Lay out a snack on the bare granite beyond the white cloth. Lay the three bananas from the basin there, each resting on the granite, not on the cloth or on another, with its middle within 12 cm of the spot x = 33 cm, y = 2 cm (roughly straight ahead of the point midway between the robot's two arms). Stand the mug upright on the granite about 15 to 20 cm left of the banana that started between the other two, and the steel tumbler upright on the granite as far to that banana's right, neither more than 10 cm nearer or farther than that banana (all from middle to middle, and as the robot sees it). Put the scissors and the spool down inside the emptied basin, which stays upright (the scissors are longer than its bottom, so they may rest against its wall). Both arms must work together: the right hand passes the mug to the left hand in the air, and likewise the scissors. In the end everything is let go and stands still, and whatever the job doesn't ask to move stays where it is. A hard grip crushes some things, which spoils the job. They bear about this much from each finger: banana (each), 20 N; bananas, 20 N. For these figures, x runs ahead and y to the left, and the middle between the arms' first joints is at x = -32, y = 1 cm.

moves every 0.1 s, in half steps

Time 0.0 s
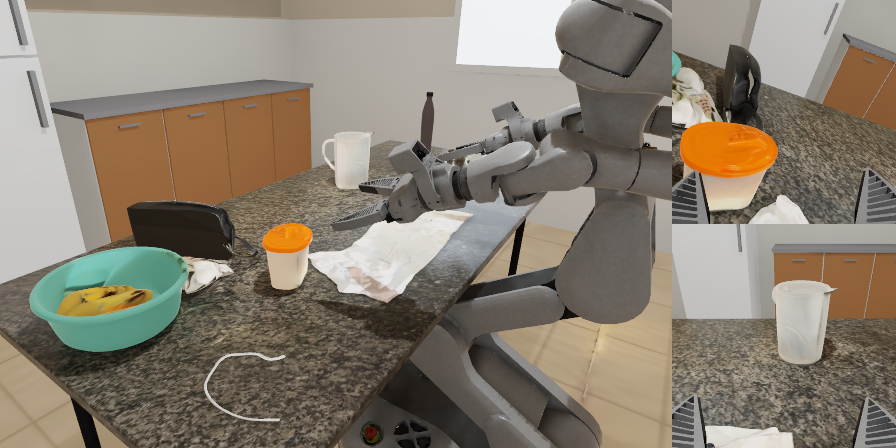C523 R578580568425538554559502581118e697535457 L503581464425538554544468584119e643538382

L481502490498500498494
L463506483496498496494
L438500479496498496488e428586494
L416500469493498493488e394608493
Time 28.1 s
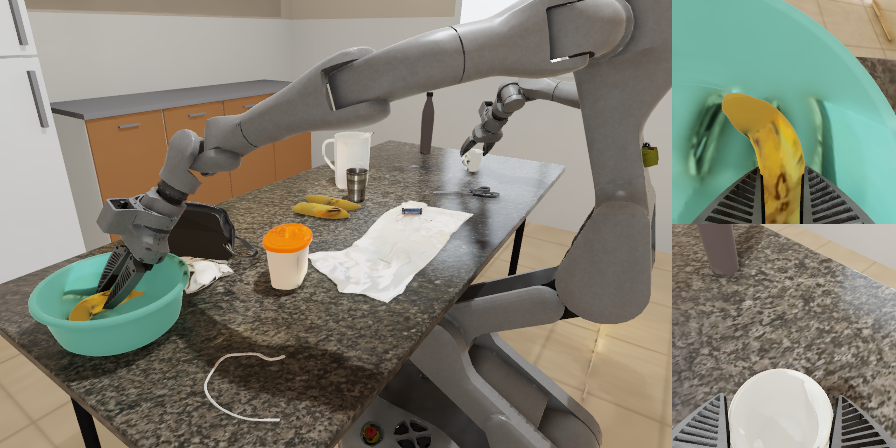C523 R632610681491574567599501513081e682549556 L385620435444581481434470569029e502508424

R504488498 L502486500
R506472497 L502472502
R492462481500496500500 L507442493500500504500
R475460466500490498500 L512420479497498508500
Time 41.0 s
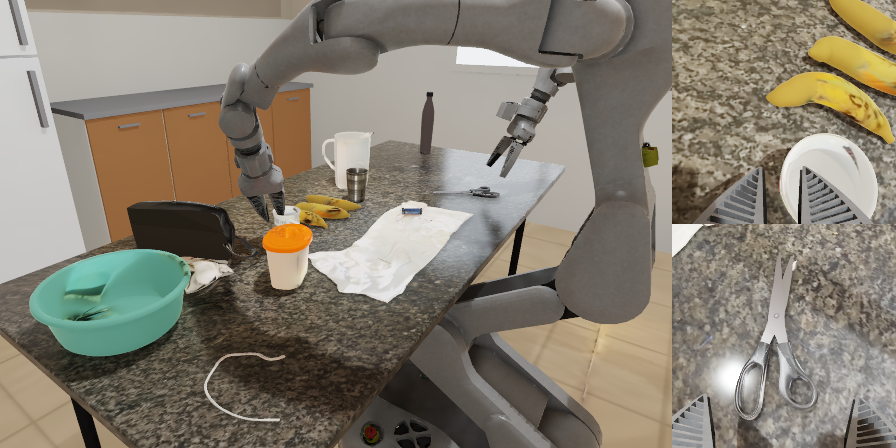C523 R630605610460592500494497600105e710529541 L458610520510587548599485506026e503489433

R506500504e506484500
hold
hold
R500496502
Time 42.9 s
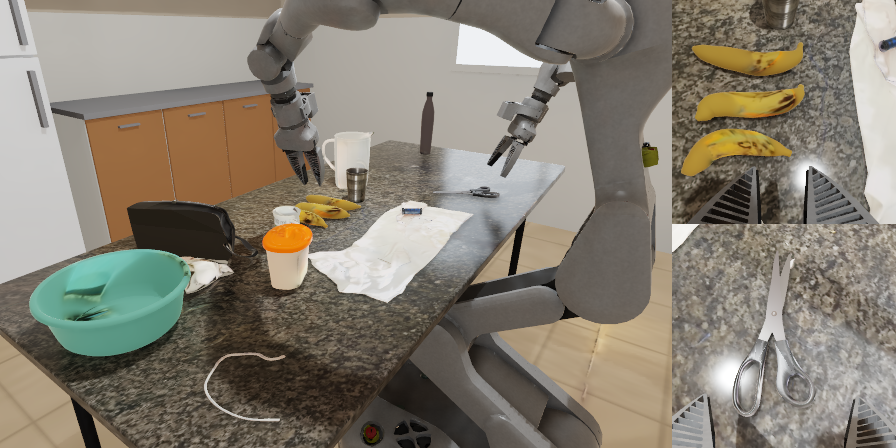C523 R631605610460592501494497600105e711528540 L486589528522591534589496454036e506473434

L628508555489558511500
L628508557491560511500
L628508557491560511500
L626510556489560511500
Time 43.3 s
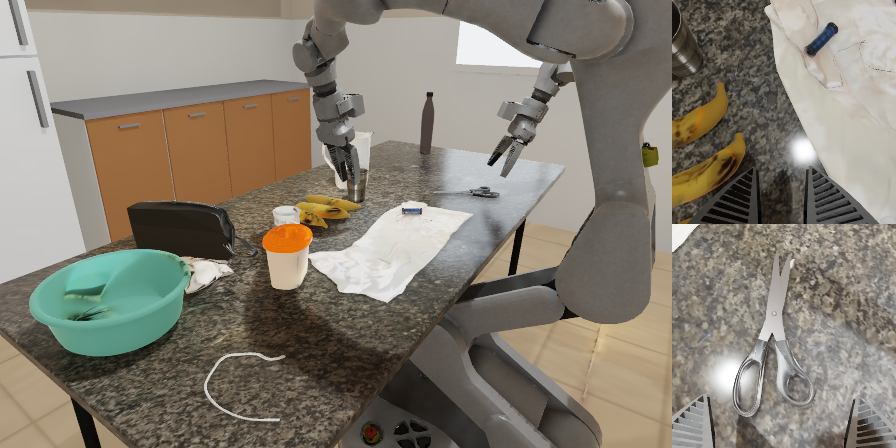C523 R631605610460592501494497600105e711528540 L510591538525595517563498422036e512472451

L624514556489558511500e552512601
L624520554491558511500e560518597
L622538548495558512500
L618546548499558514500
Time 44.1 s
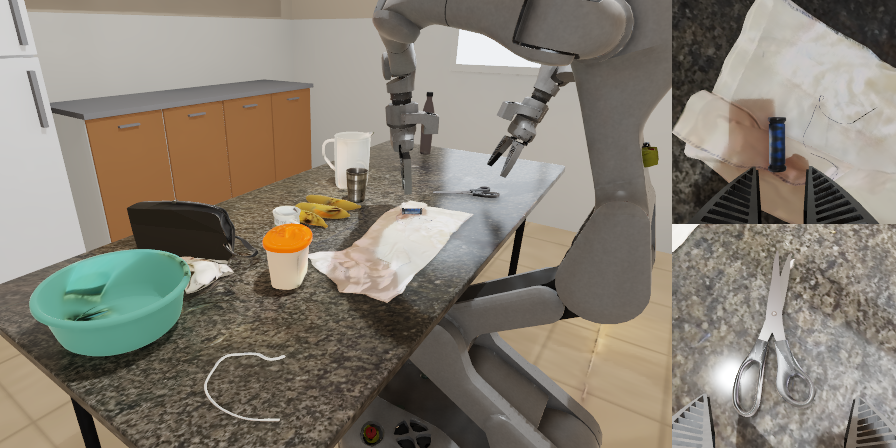C523 R631605610460592501494497600105e711528540 L550604556512599501497501400036e535479480

L529518510500516502500
L512508503
hold
L498502496
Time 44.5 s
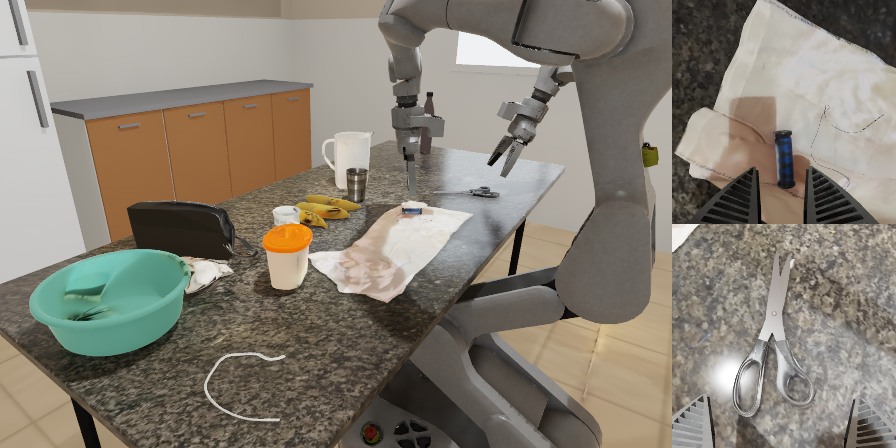C523 R631605610460592501494497600105e711528540 L553606558511599500492501400036e537481482

L498502496
L498502496
hold
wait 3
R494518498498498498500 L500516500500496500500
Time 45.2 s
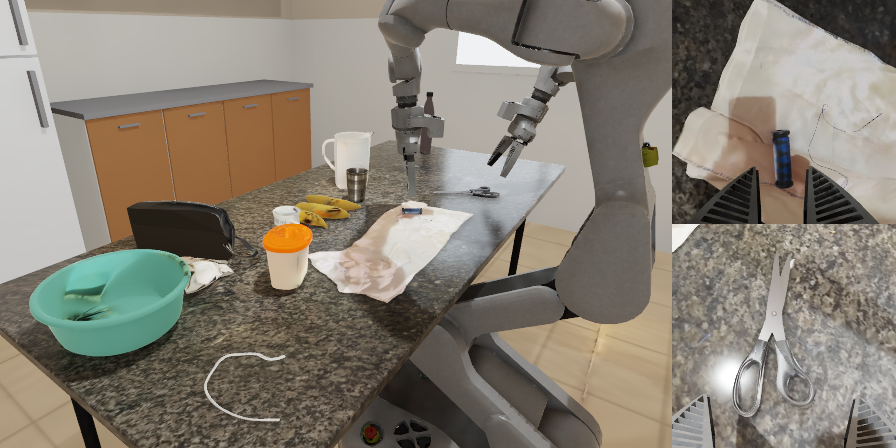C523 R631606610461592500494497600105e711528541 L553607557511599500492501400036e537482482

R488536495 L502532498500492500500
R483550491496496498500 L502546500500490502500
R479554492494496498500e488490525 L506554500500492500500
R480544496e488486523 L508548501
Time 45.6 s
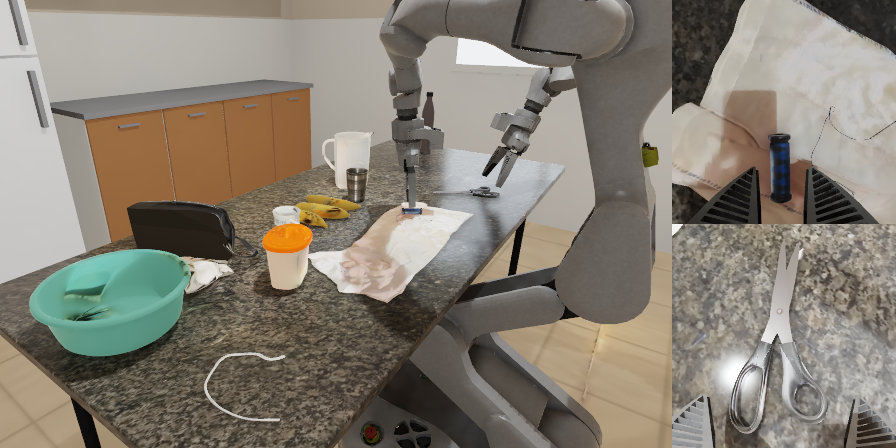C523 R627615609462592497493500600105e709528544 L553615557511599500497500400036e538486484

R490540495 L504540500
R492530495 L504528502
R492520499 L504524504
R492514501 L502512504500498500494
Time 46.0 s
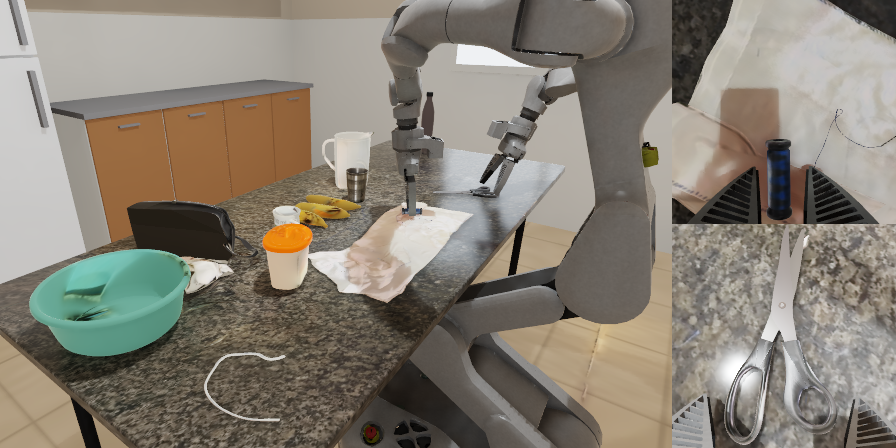C523 R626621608463593497492500600105e708527545 L554621557511599500498500400035e539490485

R494514500 L502502502500498500494
R496512500 L502498502500498500488
R498508500 L502498502500500500488
R498504500500500500494 L502498502500500500488
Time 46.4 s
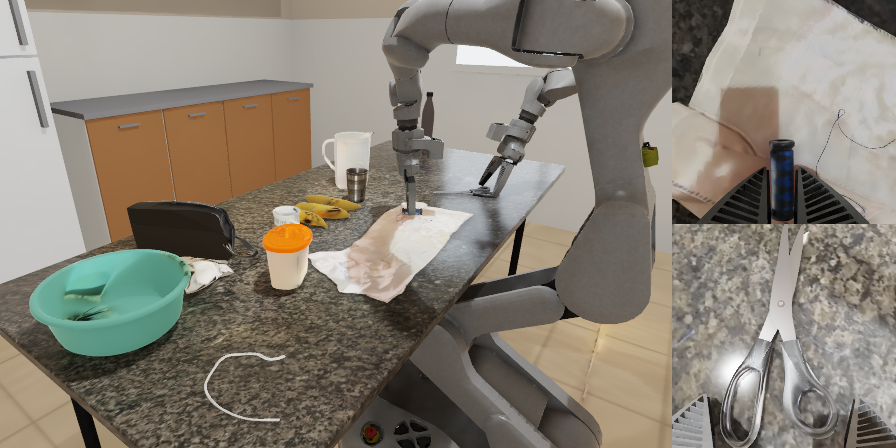C523 R625622609463593497492500600104e707528546 L553621557511599500498500400019e540491485

R498502498500500500494 L502498500500500500489
R498502496500500500488 L502498500500500500490
R498500498500500500488 L502498500500500500490
R500500498498500500488 L500498500500500500504
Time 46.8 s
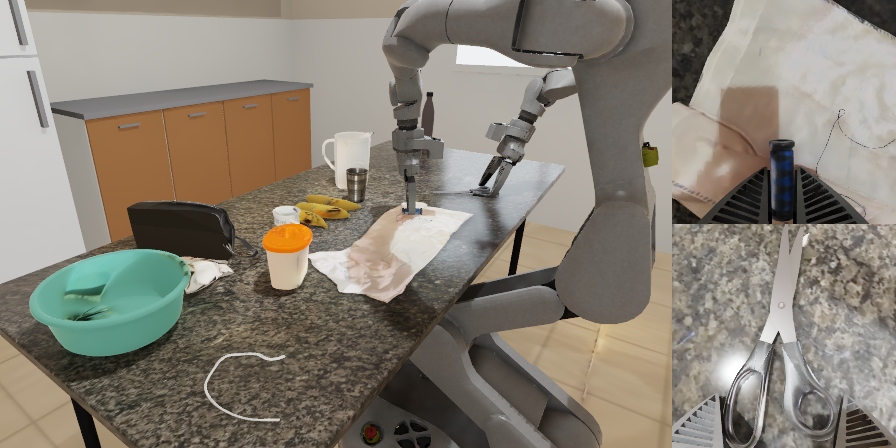C523 R625622608463593497492500600086e707528546 L553621557510599500498500400018e540491485

R502500498498500500488
R500500498500500500488
R498500498500500500488
R500500500500500500488
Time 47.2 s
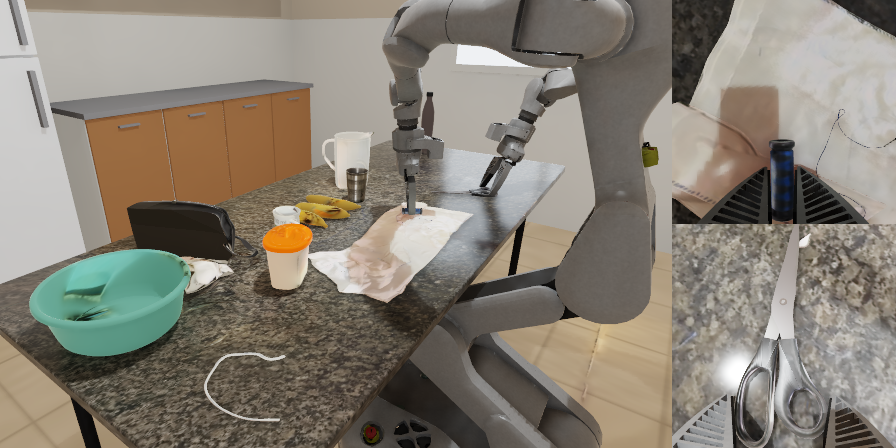C523 R625622608463593497492500600071e707528546 L554621557510599500498500400018e540490485

R502500500500500500488
R502500500500500500494
R502492500500500500492 L500480500500498500490
R502486500500500500492 L498460500
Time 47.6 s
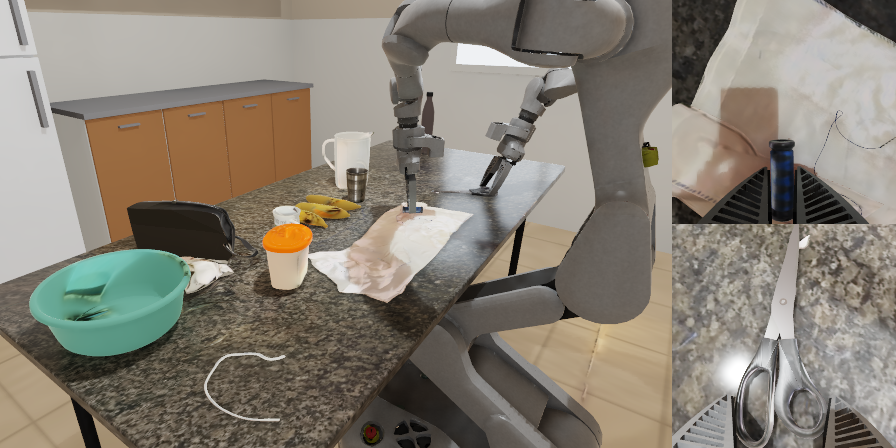C523 R625621608463593497492500600071e708528546 L554619557511599500499500400018e538488484

R500476498 L474448480502492502490
R502470496502500502490 L451446458504486502490
R498464494504500504490 L423452439504478504490
R497462490504500504490 L406460428503474506490
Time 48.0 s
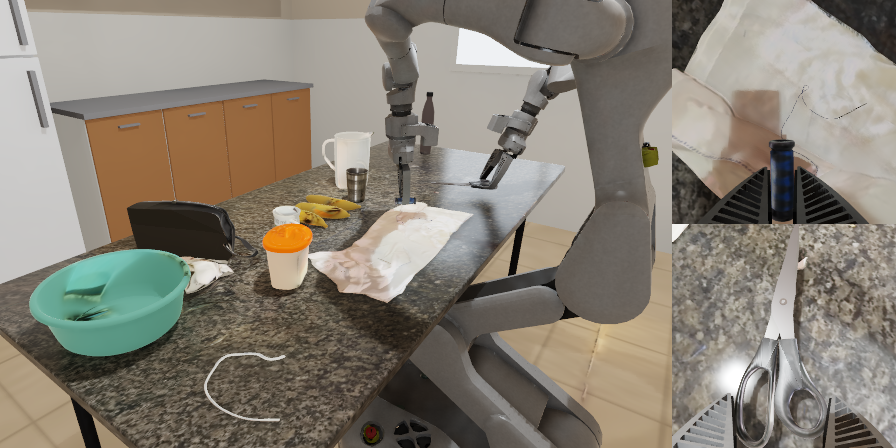C523 R624614608460592498492498600071e709527544 L544609547509600502509501400018e528477474

R487460483506500504490 L396466417503472506490
R482460478508502505490 L399466415505470506490e428462400
R472462476510502505490 L398466417505468506490e434470396
R464464471510504505490 L396470417505470506490
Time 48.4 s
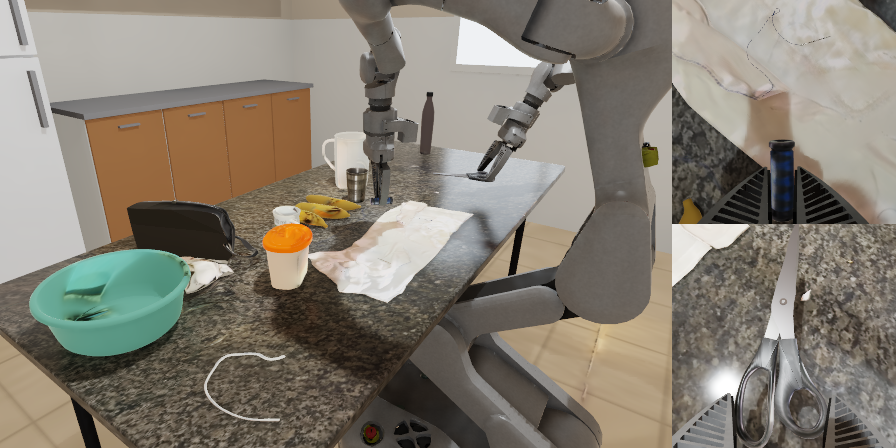C523 R619606603457590504493493599071e711528540 L525603530504600506529504404018e516469456

R455468466510504505490 L396470417505470506490
R449470466510502503490 L400466418505470506490
R445472465510502501490e491506509 L400466418503470506490
R443474463510502501490 L400466418503470506490e477492394
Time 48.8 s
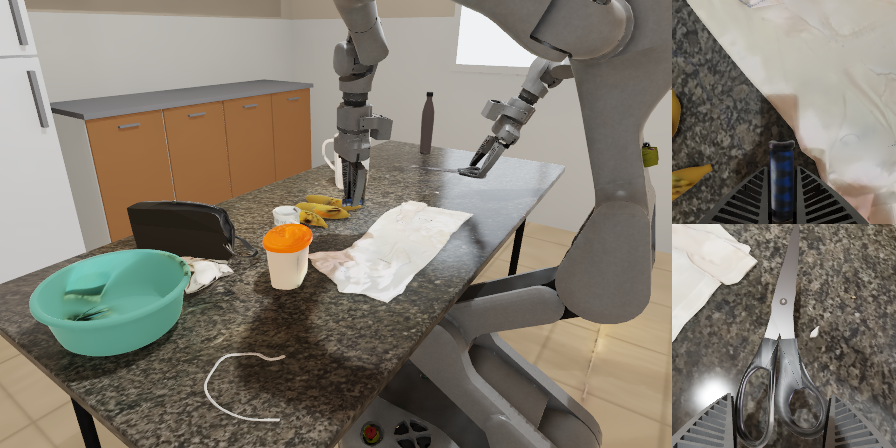C523 R609601596456589511496486599071e711530540 L506597513498600508548508412018e510464436

R443478463508500501490 L402466418505470506490e481500390
R441480461506498500490 L403470414506468504490
R439482465506496502490 L401470412506470504490
R439484465506496504490 L399466415505470506490
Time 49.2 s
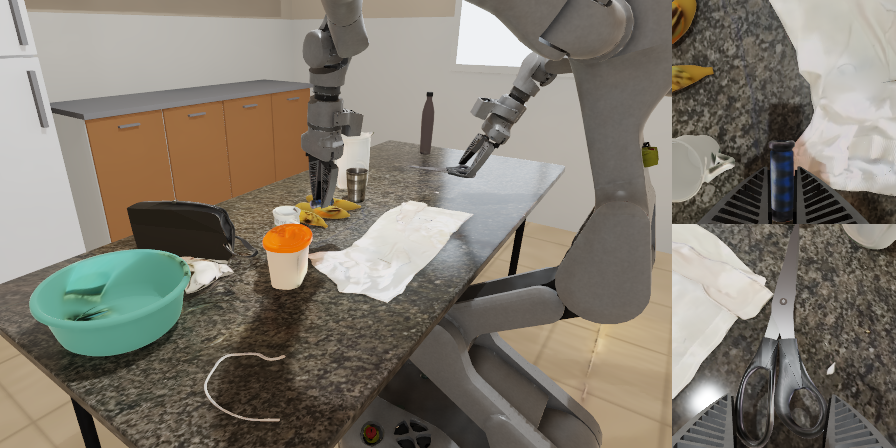C523 R597598588455588513495482598071e706533545 L487591495493599510565512425018e509464416

R439490467504494504490 L403468416505472508490
R437492467502492504490e466496543 L401470416503472508490
R434492469500490504490e468486546 L403480414505472506490e511526417
R438498469500488504490 L399488411507472509490e513536415
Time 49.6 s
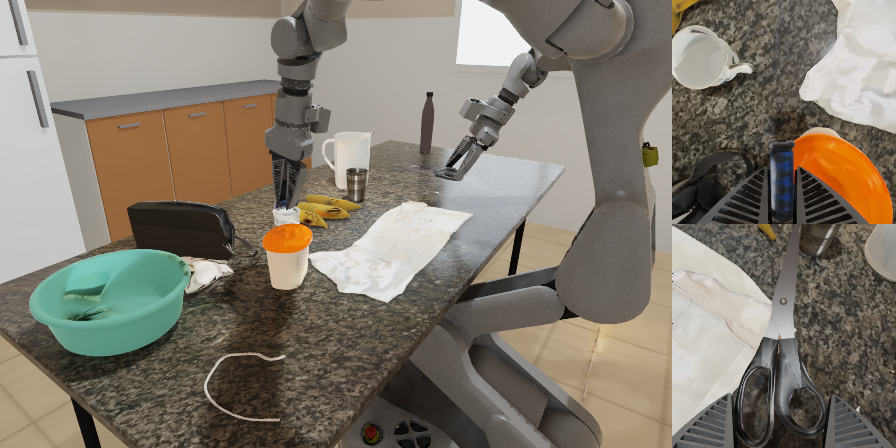C523 R585598580452587510490483598071e699534552 L468587478486598511577518438018e511466400

R436496471500488504490 L406506404507470507490
R434494469500490506490 L406512404507470509490
R432492474500490506490 L405512406509472509490
R434492473500490506490e464468545 L403512406509472509490
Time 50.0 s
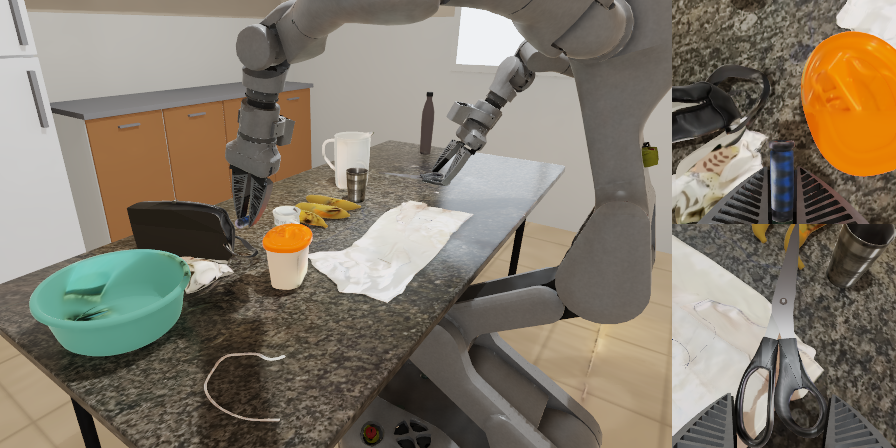C523 R573599572449586504483485597071e691534559 L450589459479597513586525456018e514473387

R432488474502490506490e464458547 L404514404509472511490
R438498469500488504490 L404514404507472511490
R434490473502486504490 L406516402507472509490
R432486474502484506490 L404518400507472509490
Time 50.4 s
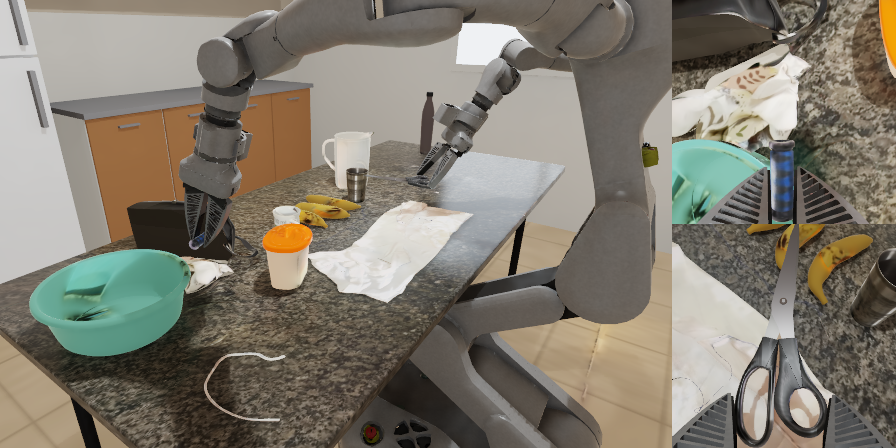C523 R561599565447585498475486596071e684526567 L431591441470594514591533476018e517478380

R432480478502480506490e457454539 L408522402507472509490
R434480475500478506490e453478536 L411524406507474509490
R421454487503476510490 L417544415504474504490
R410440497507474515490 L420562423500474500490
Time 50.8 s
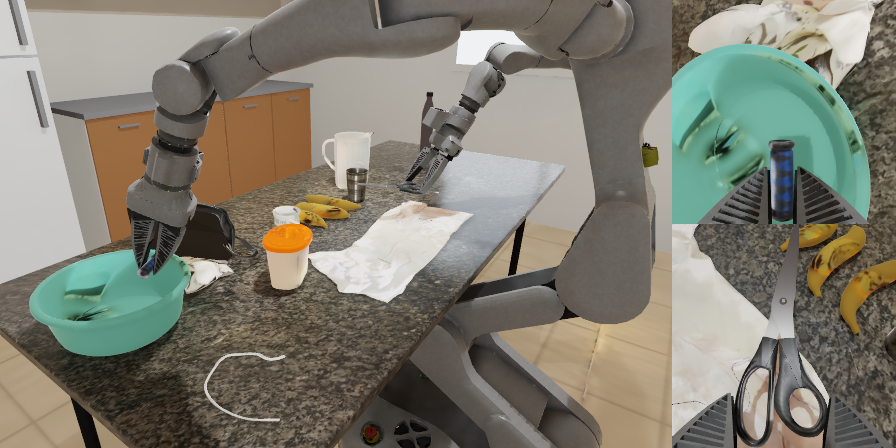C523 R553601558448585488462489592071e676523573 L413597423463592512593537496018e514481383

R408436490505472514490e435562515 L429582436496480496490
R413438485503472514490e433564509 L438596445495482494490
R430458476499474510490 L457594458492488495490
R442468479499476508490 L473588468492494497490
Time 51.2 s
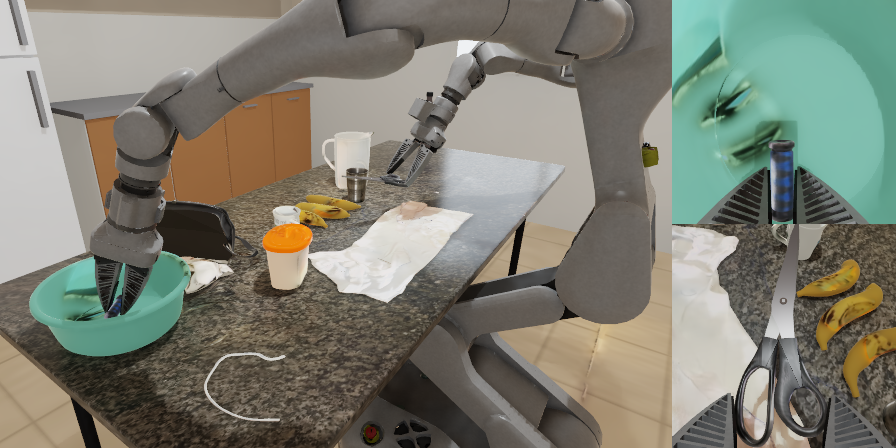C523 R540594554447582479445486583070e665532575 L401612414465593506594535506018e505489400

R447466486501480508490 L488566481
R457472488502484506490e460522501 L499552488
R465478489500486506490e466522499 L500526496500500500514
R469486483498488504490 L498508498500500500514
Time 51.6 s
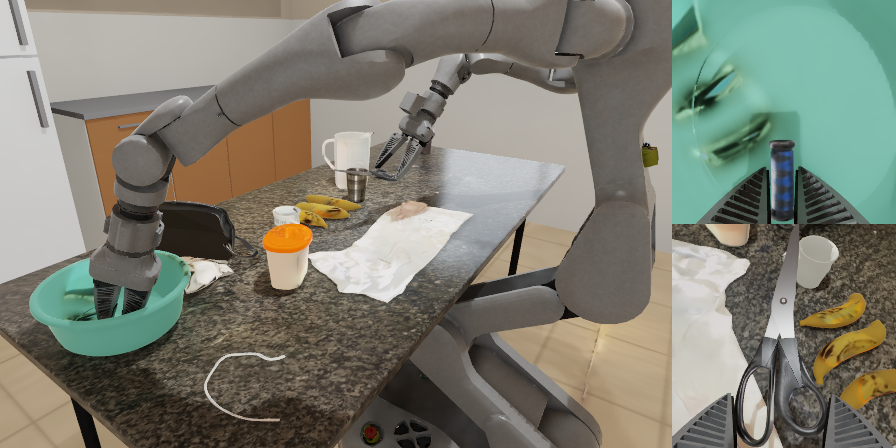C523 R533590551447580473437484576070e658536576 L401620412466594504594534506024e503495406

R483492493500494502490 L496500500500500500512
R490492499
R496498502 Le503504492
Le503502490
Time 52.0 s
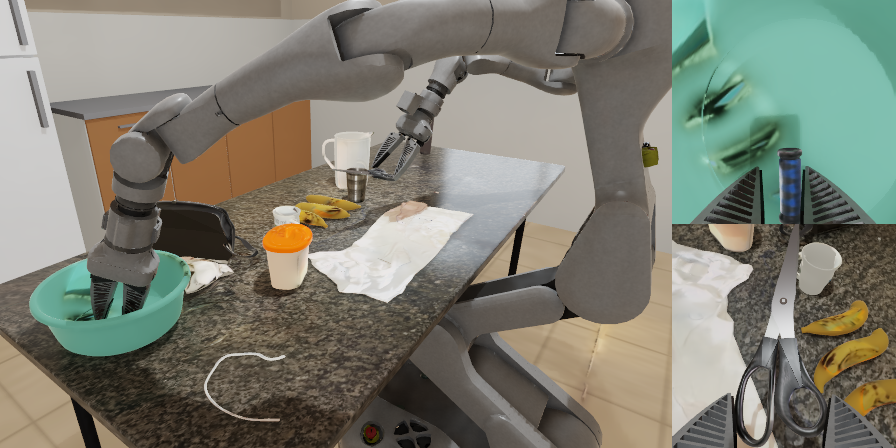C523 R531589550447580472436484575070e656536576 L400620413465594505594534507030e503496406

L507510487
L502502494
L498496504
L496496500
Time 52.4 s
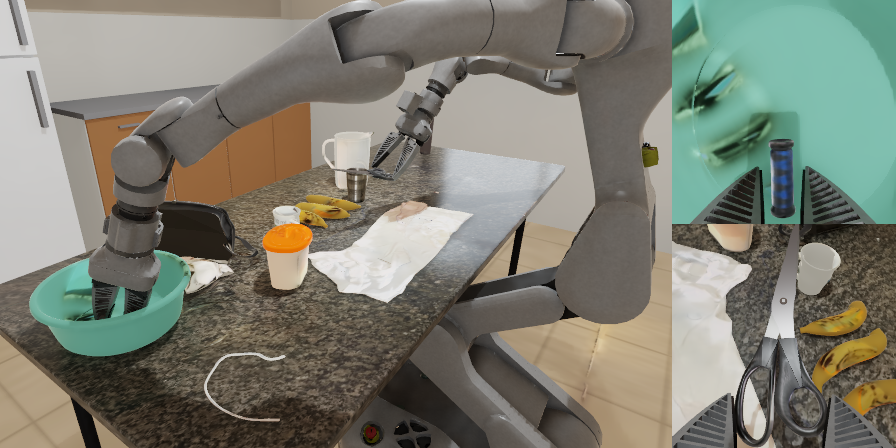C523 R531589551447580472436484575070e656536576 L400620412466594505594534506030e503496406

hold
hold
hold
hold
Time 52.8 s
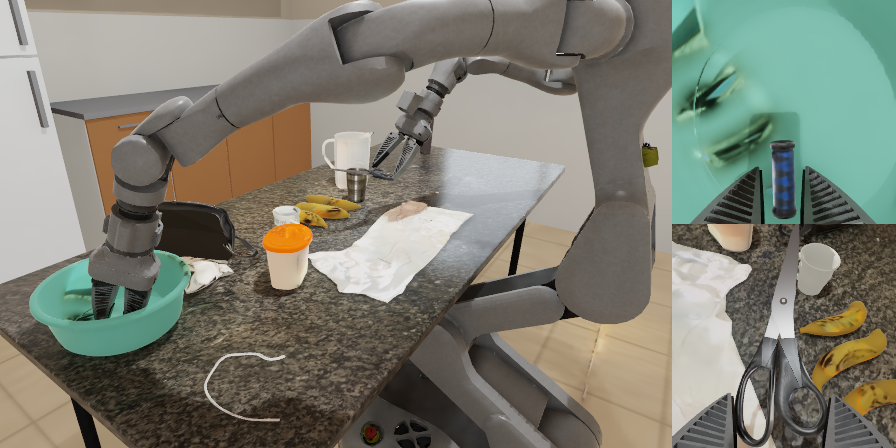C523 R531589551447580472436483575070e656536576 L400620412466594505594534506030e503496405

L504478498
L510458499
L510426503
L510402503
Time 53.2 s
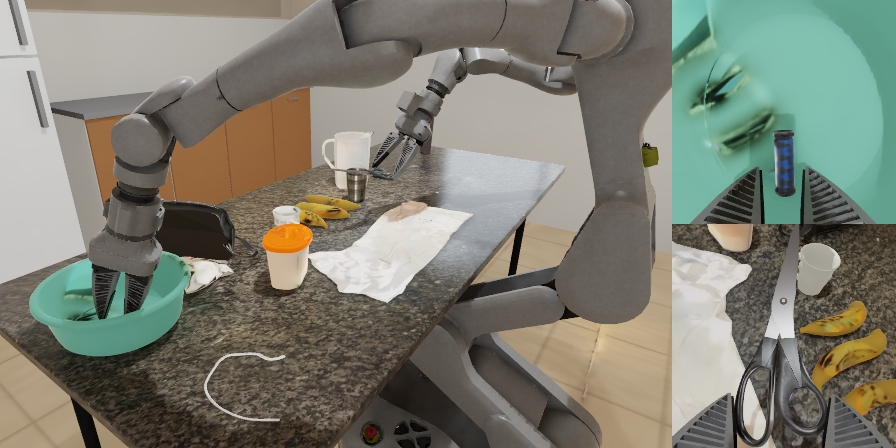C523 R531589551447580472436483575070e656536576 L402614411467594504594533506030e505490400

L515392517504502500500
L524394530506506500500
L541416558508514497507
L558438577511520493507
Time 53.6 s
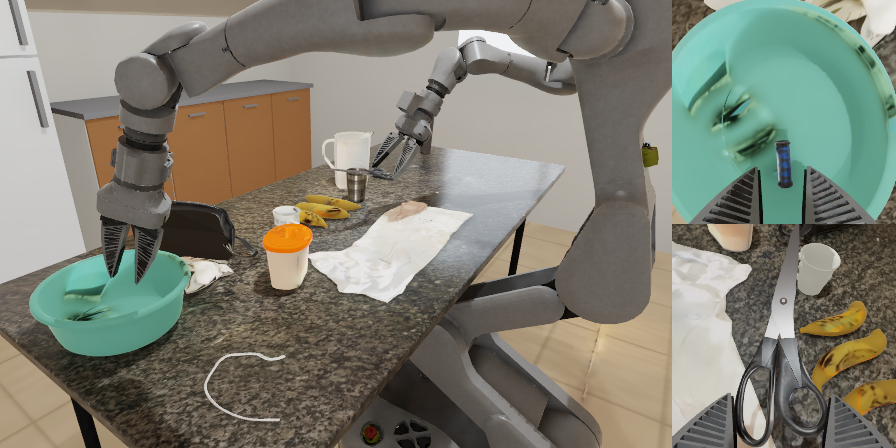C523 R531589551447580472436483575070e656536576 L410594419469595509595531500034e511480388

L571458592511524491509
L576466597511526491507
L580470599511528489510
L582472599511530489507
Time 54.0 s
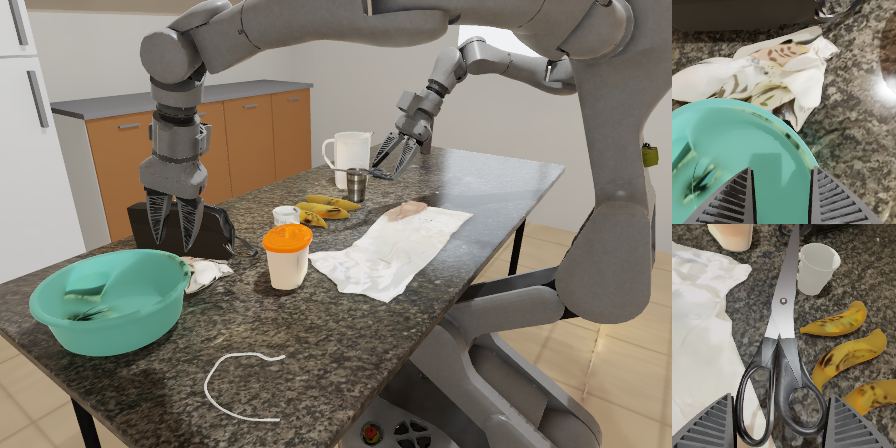C523 R531589551447580472436483575070e656536576 L424588435478596519596525487043e515478383

L582470601511530489509e507502489
L582468605513528489507e502500494
L589488594509528489509
L590482598511528489507
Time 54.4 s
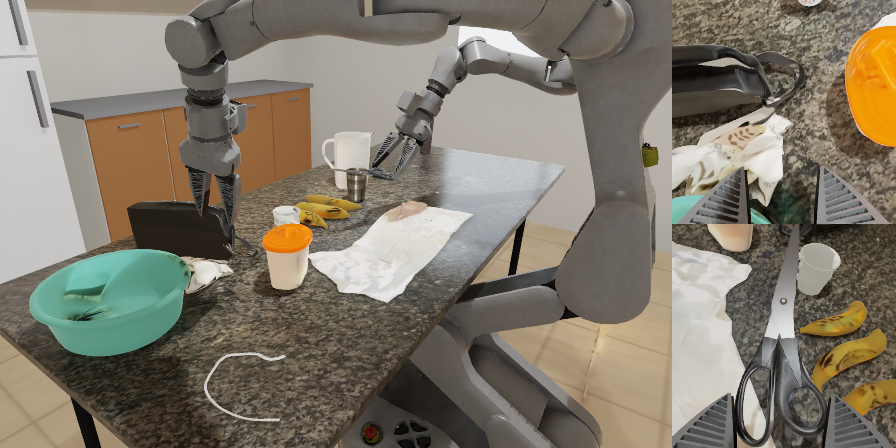C523 R531589551447580472436483575070e656536576 L442582456491595530593519468054e515477382

L590474602513528491505
L590472604513526493500
L592474602513524493500
L590474600514524495500
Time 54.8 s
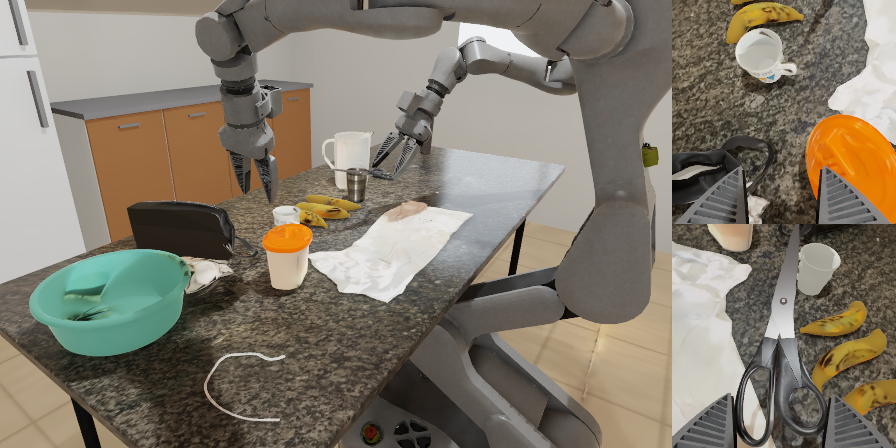C523 R531589551447580472436483575070e656536576 L459578476502592538587517454056e515476384

L590476600514524495500
L592476600514524495500
L594478598514524495500
L596480598512524495500
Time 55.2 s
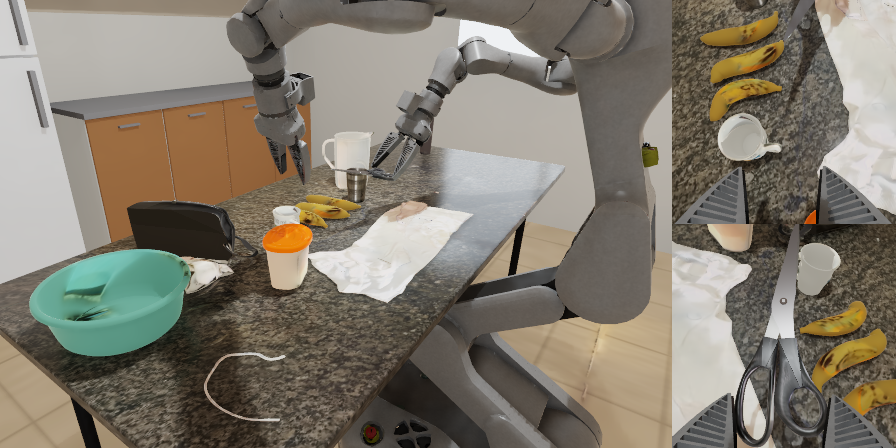C523 R531589551447580472436483575070e656536576 L477573495511588546579520443056e513474388

L596482598512524495500
L596482596512526495500
L597490594511522493500
L599498594509520493500e476512552
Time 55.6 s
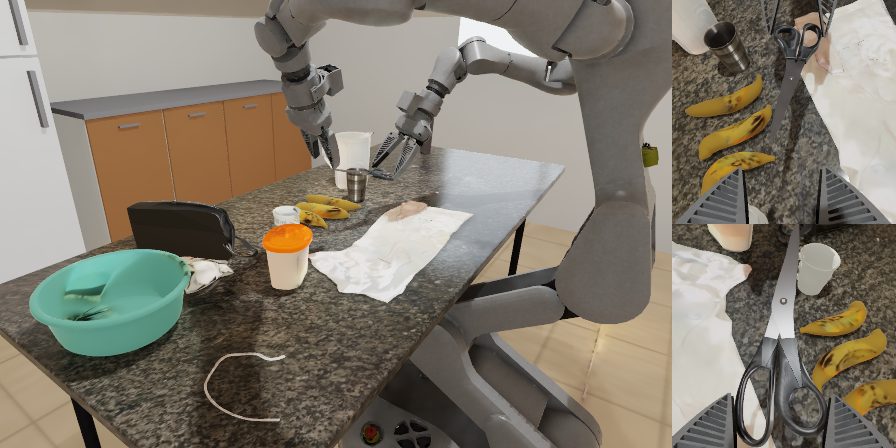C523 R531589551447580472436483575070e656536576 L494569514521583551570523433056e510473396

L601514591505516490500e473520560
L606540581499512486500
L596538576499510488500
L582530573501508490500
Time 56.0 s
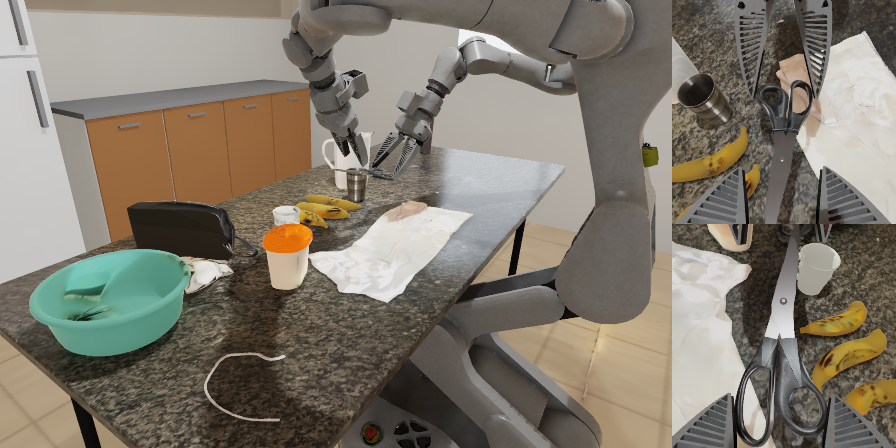C523 R531589551447580472436483575070e656536576 L512574530531581550566520428056e505475409

L564524557501506492500
L551518542498506494500
L528508524e494518522
L511502511e496516504
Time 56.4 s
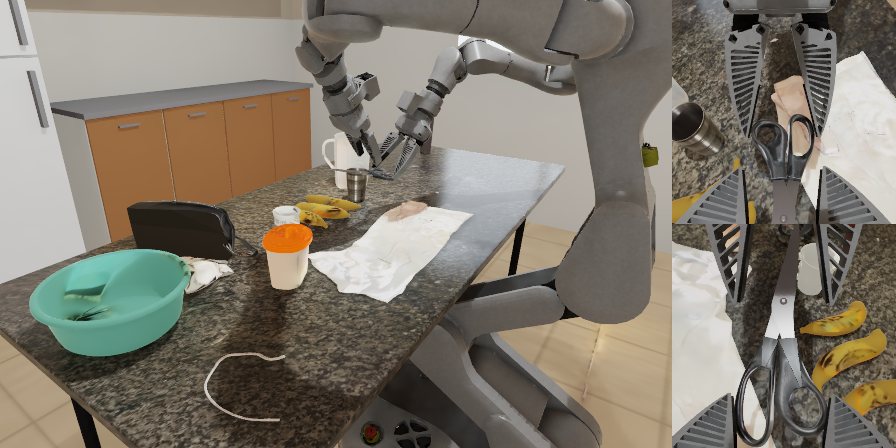C523 R531589551447580472436483575070e656536576 L520576538535580549564518425056e504478417

L504510496
L500504496
hold
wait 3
L503520506
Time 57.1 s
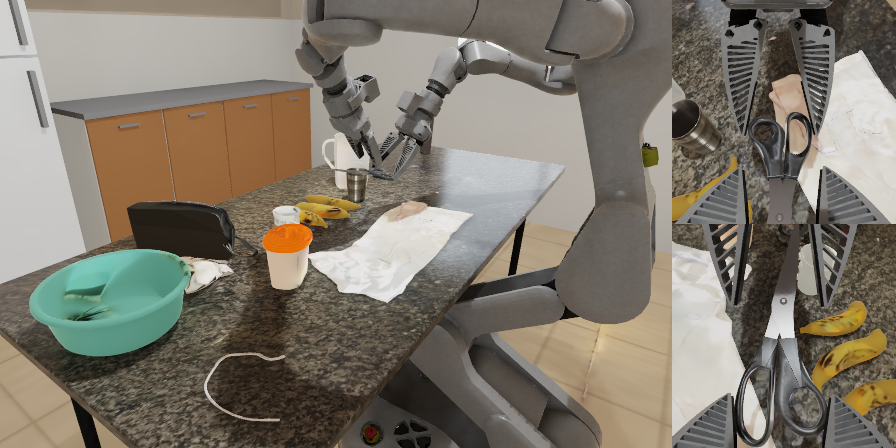C523 R531589551447580472436483575070e656536576 L520577538535580549564517425056e503479417

L505540512
L508552521
L512554523
L514544521
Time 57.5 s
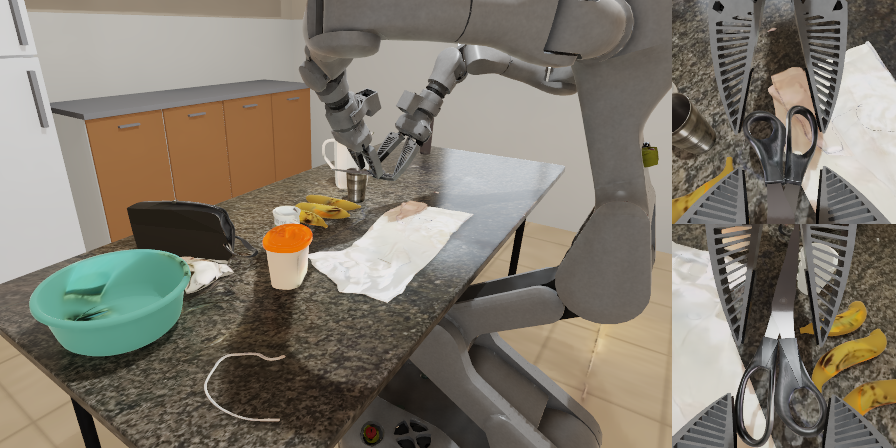C523 R531589551447580472436483575070e656536576 L522586541535580548564517425056e503483422

L513532517e497526516
L507514511502500498492e498518504
L502506500502500498492
L498500500502500500484
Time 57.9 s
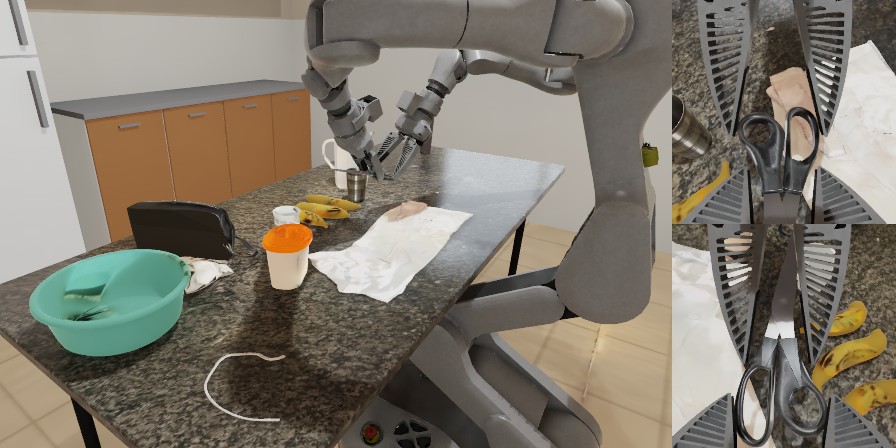C523 R531589551447580472436483575070e656536576 L523589543536580549564517425046e502486423

L498500502500500500484
L502500502500500500484
L500500502500500500484
L500500502500500500492
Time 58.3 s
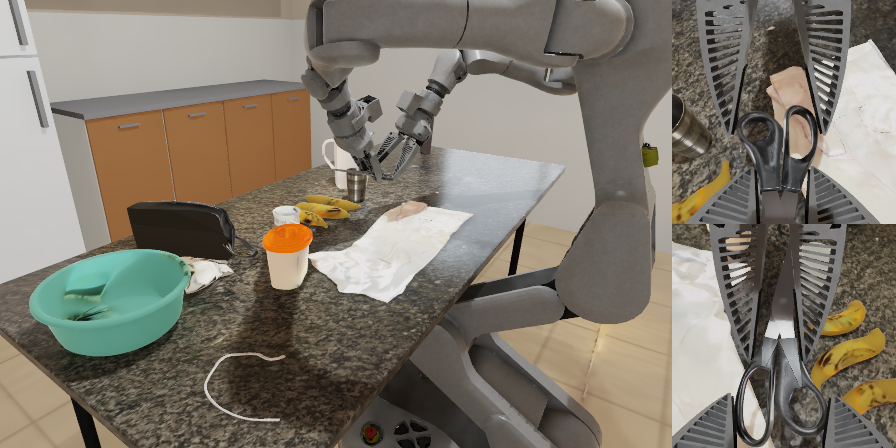C523 R531589551447580472436483575070e656536576 L523589543536580549564517425038e502486423

L500500502500500500492
L500500502500500500492
hold
hold
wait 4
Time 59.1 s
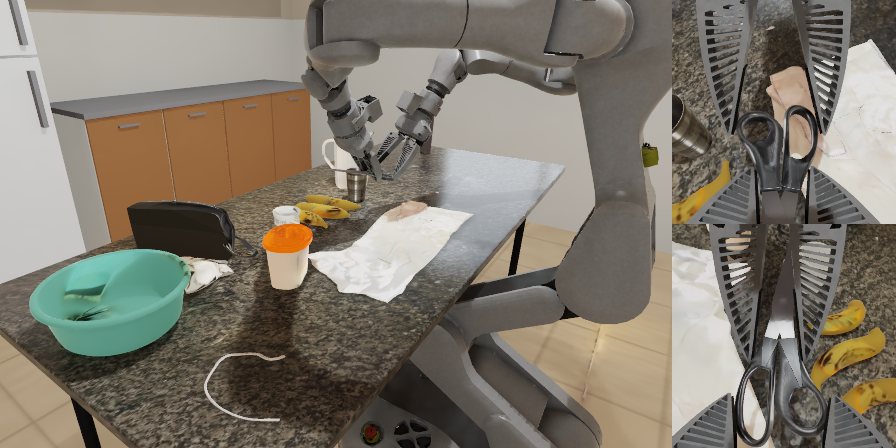C523 R531589551447580472436483575070e656536576 L523589543536580549564517425038e502486423

R502498498500498500522
R502496498500498500522
R510486505500500500516
R519476512
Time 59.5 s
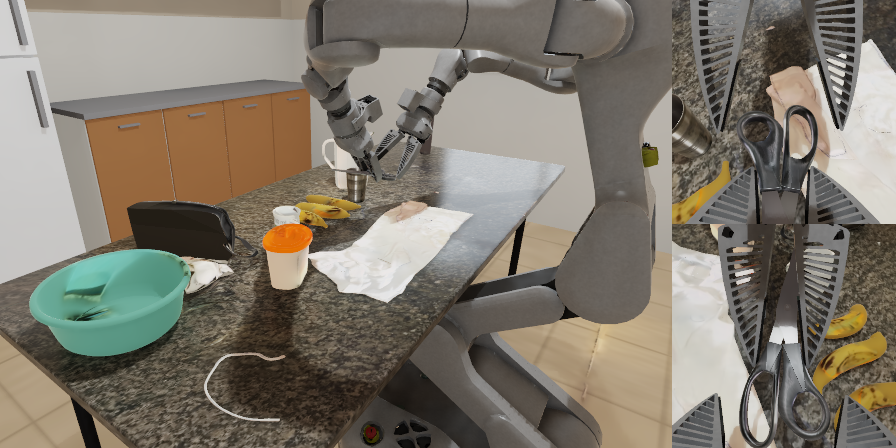C523 R531587550447580471435483574090e656536576 L523589543536580549564517425038e502486423

R529466535
R538462551e536474501 L500500500
R540468576e538476497 L483494487500490498490
R541484584 L466490473498482498490
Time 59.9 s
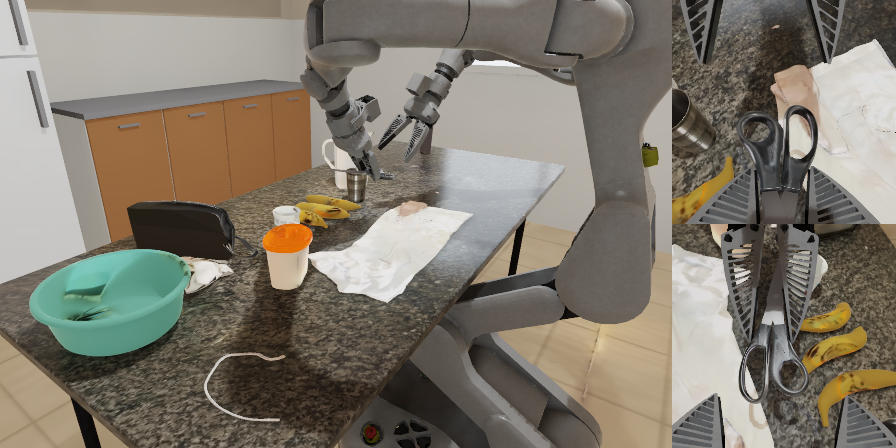C523 R538578560446579471435483574090e662530577 L520588542534580550567517428038e502485420

R532492577 L442484451494470496490
R521496562 L425478440495460494490
R511498533e500516494 L406474426493452493490
R505498516e495524494 L398472419493448491490
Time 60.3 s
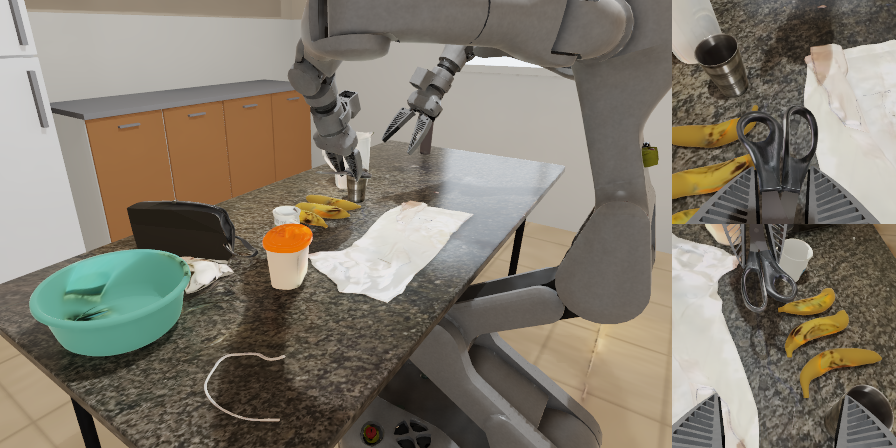C523 R541576570446580472435483574090e665527577 L505584529522581555586510450038e504483406

R504510502 L394468419493444491490e523504412
R502506506 L394468419493444493490e524506422
R501502510 L403488408489444489490
R501502510 L403480412491446491490
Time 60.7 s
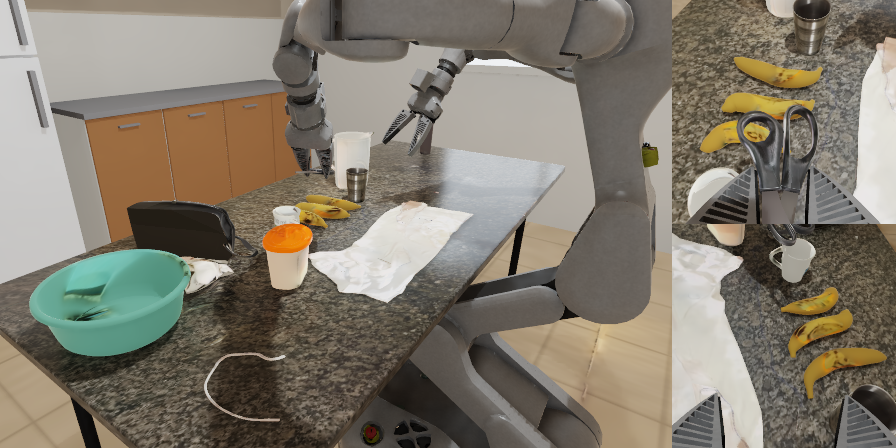C523 R541577570447580471435483574090e665529576 L484579513505583556599503486038e509482393

R501502508e496512496 L396470417493446493490
R502500504e494514496 L395470415493446493490
R500502498 L395474413493446493490
L397478413493448493490
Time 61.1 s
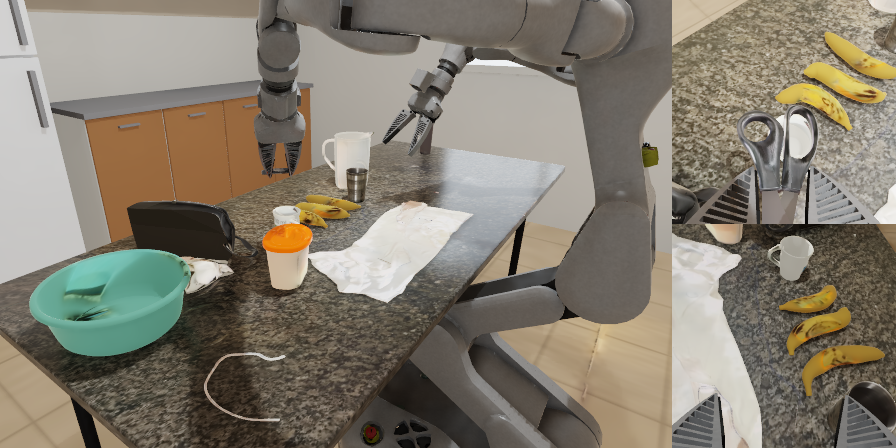C523 R542577570447580472436483575090e665531576 L463573497489586550597498524038e512480387

L399492411494452496490e507508485
L403502410496454498490e507514485
L416530399495454494490
L412528400494456496490
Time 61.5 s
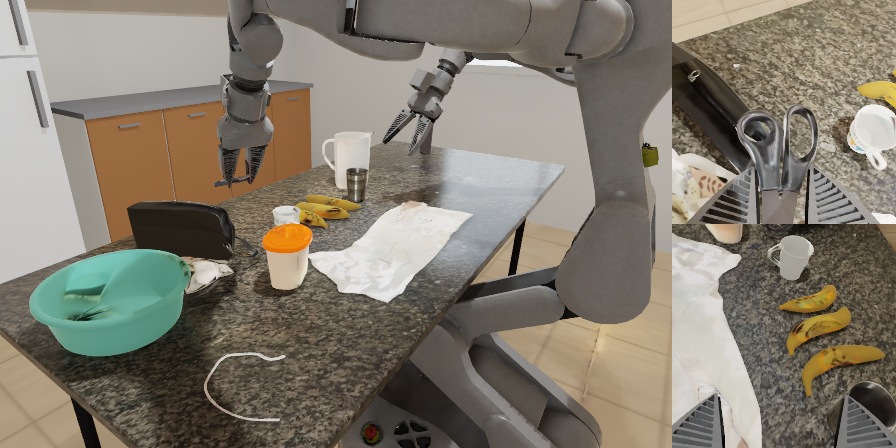C523 R542577570447580472435483575090e664531576 L442574479475587542584498555038e514482384

L408522404496456498490
L412524404496456498490
L412524404496454498490
L411524408496456498490
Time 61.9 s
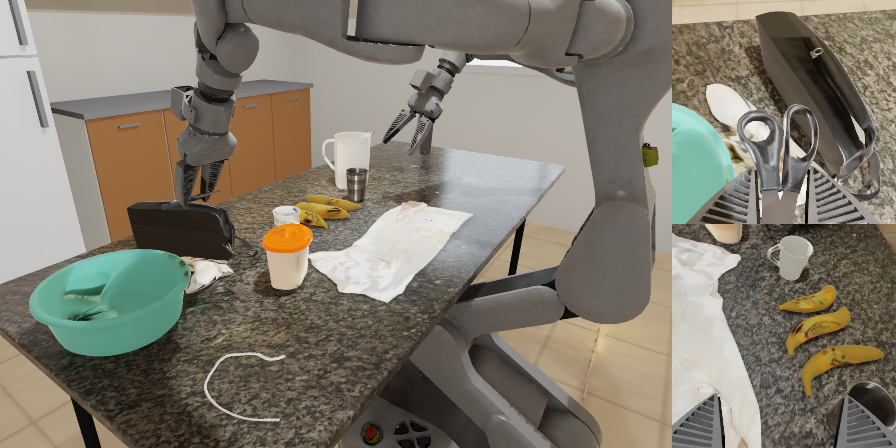C523 R542577570447580472436483575090e664531576 L423578459464589529562499578038e513483385

L411528410498460500490
L415532413498462500490
L419542411500468500490
L421550415502474502490
